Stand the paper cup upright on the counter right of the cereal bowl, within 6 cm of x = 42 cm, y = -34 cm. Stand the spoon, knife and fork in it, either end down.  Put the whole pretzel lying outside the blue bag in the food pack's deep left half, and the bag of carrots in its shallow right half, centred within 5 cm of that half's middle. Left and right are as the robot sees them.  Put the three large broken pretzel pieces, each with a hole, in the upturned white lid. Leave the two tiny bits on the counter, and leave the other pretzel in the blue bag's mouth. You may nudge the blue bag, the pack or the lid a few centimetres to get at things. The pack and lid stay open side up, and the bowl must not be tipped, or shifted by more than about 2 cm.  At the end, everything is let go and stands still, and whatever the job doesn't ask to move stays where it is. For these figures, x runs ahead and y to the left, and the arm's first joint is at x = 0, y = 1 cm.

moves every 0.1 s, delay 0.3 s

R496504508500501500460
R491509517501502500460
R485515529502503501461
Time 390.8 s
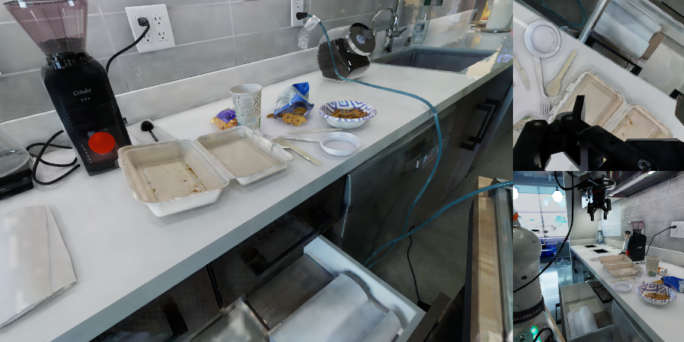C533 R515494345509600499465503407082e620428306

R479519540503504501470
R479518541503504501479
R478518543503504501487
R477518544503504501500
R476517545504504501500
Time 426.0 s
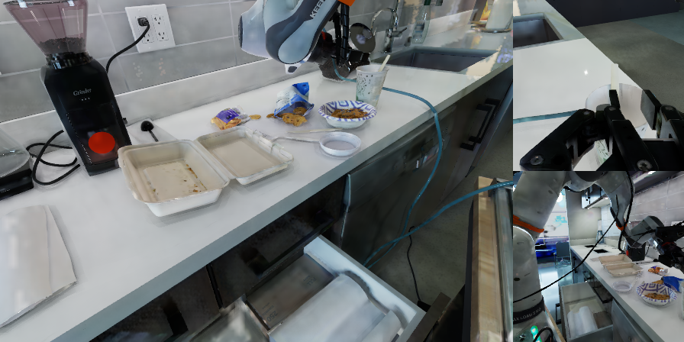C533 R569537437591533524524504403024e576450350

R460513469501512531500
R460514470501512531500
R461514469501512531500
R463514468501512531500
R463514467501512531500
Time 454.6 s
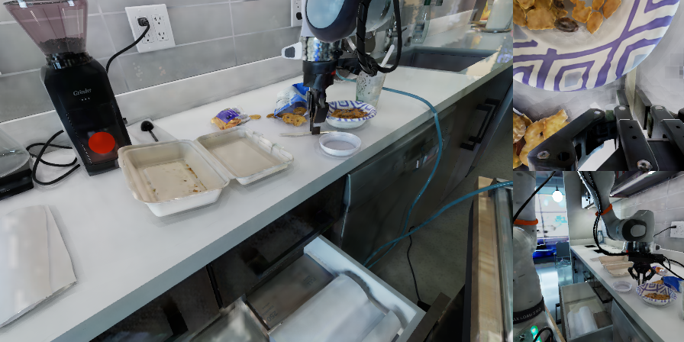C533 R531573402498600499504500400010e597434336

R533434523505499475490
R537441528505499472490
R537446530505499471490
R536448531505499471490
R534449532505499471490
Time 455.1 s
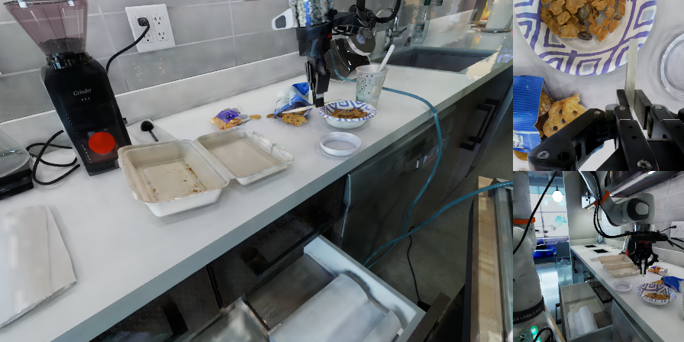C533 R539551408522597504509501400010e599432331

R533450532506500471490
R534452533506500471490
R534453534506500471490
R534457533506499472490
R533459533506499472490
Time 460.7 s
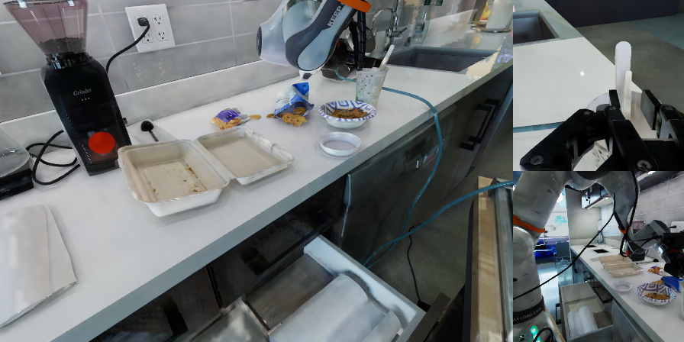C533 R584543444593525525526500403024e578452355

hold
hold
R490495497
R479489494
R466485490501502503500
R457483487502504505500
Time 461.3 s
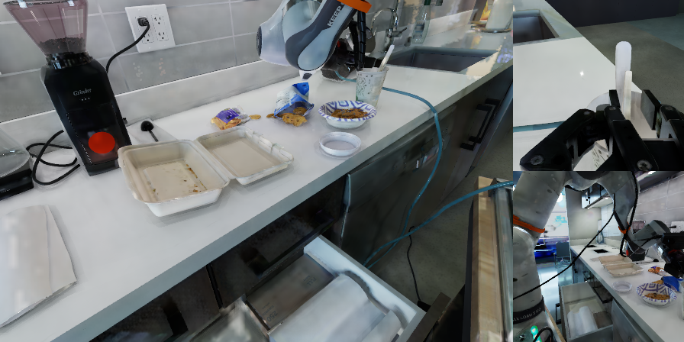C533 R584542444593525525526499404024e578452354

R457485486502506506500
R462493487504511510500
R468501489506515514500
R472508491508519518500
R474510492510521519500
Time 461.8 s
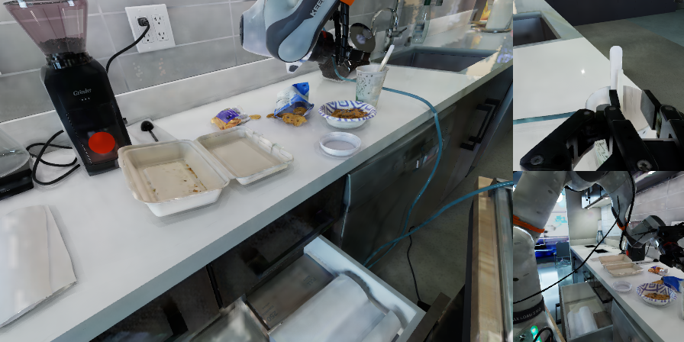C533 R570535440593530523523503403024e576453353

R474511492511521520500
R474511492511522520500
R474511491511522520500
R473510491511522520500
R472510492511522520500
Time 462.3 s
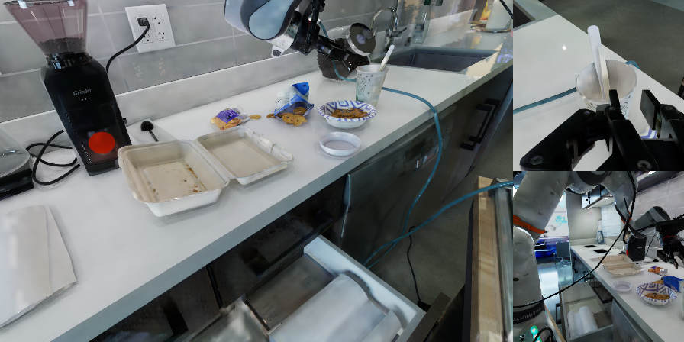C533 R562537436588546509502515401024e575454354

R471511492511522521500
R470511493512521522500
R469511494512521522500
R470509493512521522500
R470506492512521522500
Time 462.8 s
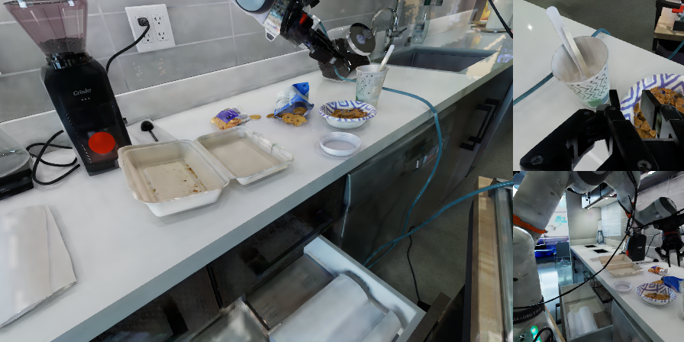C533 R553539432577564495474523406024e576454355

R471505491512521522500
R472505490512521522500
R474507488512521522500
R475509487512522522500
R477512486512522522537
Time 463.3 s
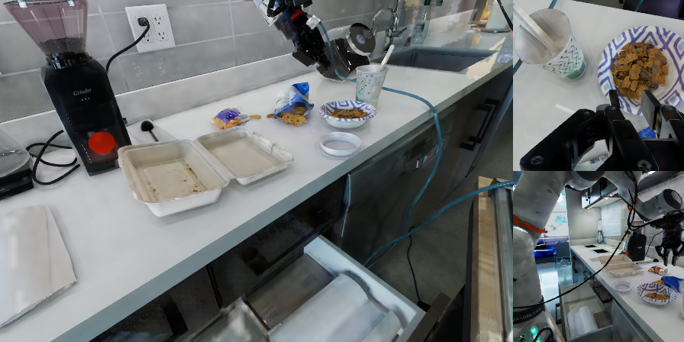C533 R542542431557581488448525418024e580451354

R479514485512522522537
R481517485512522522534
R482519484511522521526
R489514486508517516518
R491513487507516515510
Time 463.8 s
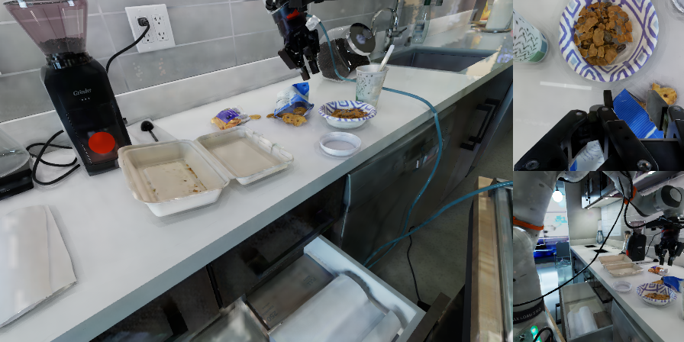C533 R532547428531595490424518438047e586445350

R490511490507515514500
R490511491507515514500
R493508492506513511500
R494506493505511510500
R494504494505511510500
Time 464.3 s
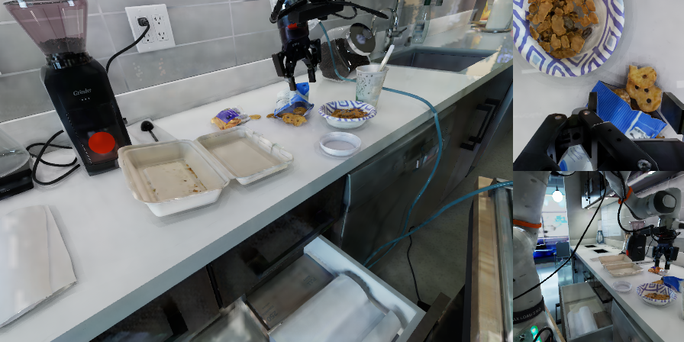C533 R527553426515599494413510451061e590441346

R494504494505511510500
R494504495505511510500
R495504495504510510500
R496502495504509509500
R498500496503508507500
